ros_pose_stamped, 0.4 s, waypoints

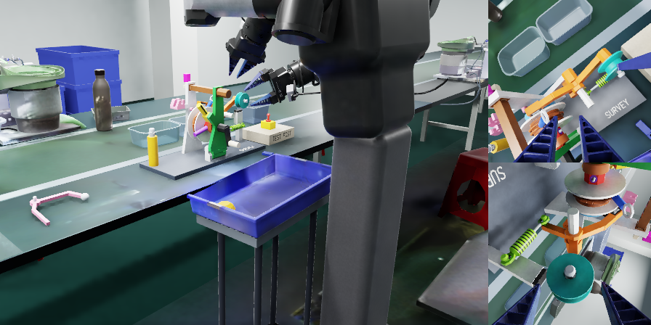R 455 -133 175, 47 76 -44, 0 50 86, 63. L 429 -29 266, 64 -9 -77, -50 -81 -32, 24. Camera -569 1004 473, 64 -69 -33, -73 -68 1
right_pose: {position: {x: 0.4554, y: -0.1330, z: 0.1745}, orientation: {x: 0.123, y: 0.841, z: 0.483, w: 0.211}}
right_gripper: {position: 0.0631}
left_pose: {position: {x: 0.4290, y: -0.0292, z: 0.2664}, orientation: {x: -0.889, y: 0.305, z: -0.336, w: 0.065}}
left_gripper: {position: 0.0243}

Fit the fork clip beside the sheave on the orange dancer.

right_pose: {position: {x: 0.4490, y: -0.1425, z: 0.1795}, orientation: {x: 0.122, y: 0.842, z: 0.482, w: 0.211}}
right_gripper: {position: 0.0634}
left_gripper: {position: 0.0249}
